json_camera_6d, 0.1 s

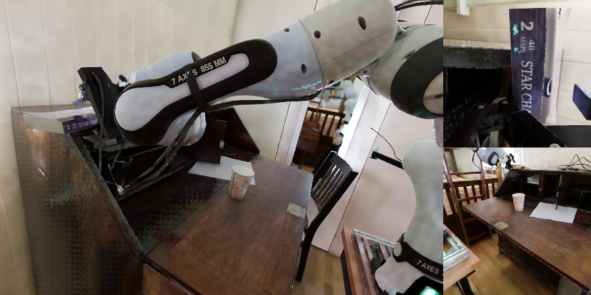R -346 -77 537, -90 22 36, -30 -94 -18, 67. Camera 434, 16 -93 -33
{"arm": {"position": [-0.346, -0.077, 0.537], "rotation": [-0.303, 0.271, -0.914, -0.301, -0.937, -0.178], "gripper": 0.067}}

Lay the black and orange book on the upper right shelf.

{"arm": {"position": [-0.343, -0.107, 0.526], "rotation": [-0.301, 0.269, -0.915, -0.273, -0.944, -0.187], "gripper": 0.026}}
